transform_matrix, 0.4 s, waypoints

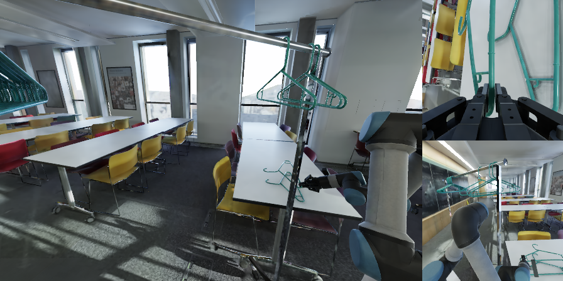R 576 -238 111, 78 37 -50, -31 -48 -82, 8. Camera 25 695 681, 86 -42 -29, -43 -90 1
matrix: 0.543 -0.307 0.781 0.576 -0.799 -0.477 0.368 -0.238 0.259 -0.824 -0.504 0.111; gripper: 0.008

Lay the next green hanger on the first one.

matrix: 0.590 -0.317 0.743 0.576 -0.769 -0.503 0.396 -0.244 0.248 -0.804 -0.540 0.077; gripper: 0.000
